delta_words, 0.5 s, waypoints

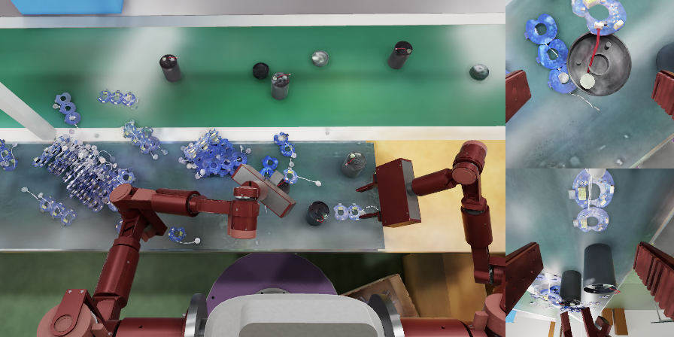R 296 1027 259, -52 86 0, 1 0 -100, 70. L 43 1015 297, 23 93 29, 77 1 -64, 91. Camera 1126, -1 94 33, 100 2 0

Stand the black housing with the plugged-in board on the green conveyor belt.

R right 0 close 1 L right 8 down 15 near 1 tipaway 0 open 1
